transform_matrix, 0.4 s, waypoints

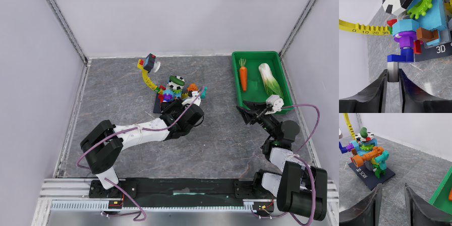R 295 -234 202, 75 64 15, 65 -76 0, 33. L 324 79 160, 91 24 -33, -12 -61 -78, 16. Camera -149 24 948, 48 4 -88, 1 -100 -4
right matrix: -0.111 0.648 0.753 0.295 -0.097 -0.762 0.641 -0.234 0.989 -0.002 0.148 0.202; gripper: 0.033
left matrix: 0.387 -0.122 0.914 0.324 -0.757 -0.608 0.240 0.079 0.527 -0.784 -0.328 0.160; gripper: 0.016

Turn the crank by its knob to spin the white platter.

right matrix: -0.112 0.648 0.753 0.295 -0.097 -0.761 0.641 -0.234 0.989 -0.001 0.148 0.202
left matrix: 0.386 -0.111 0.916 0.321 -0.741 -0.629 0.236 0.050 0.550 -0.769 -0.325 0.149; gripper: 0.001
